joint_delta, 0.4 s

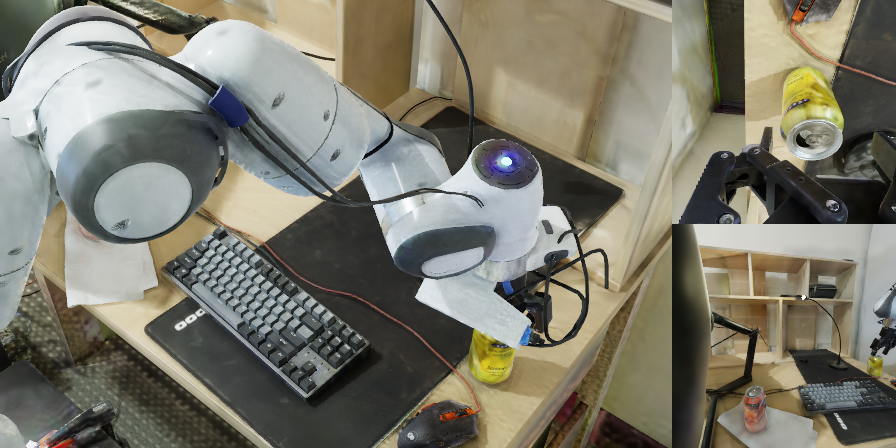R joints -31 27 7 -114 11 153 -41, 611 -256 129, 24 3 -97, -9 100 1, 89. Camera -80 -572 995, 54 48 -69, 66 -75 0

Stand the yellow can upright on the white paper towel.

R502542503523500532495501
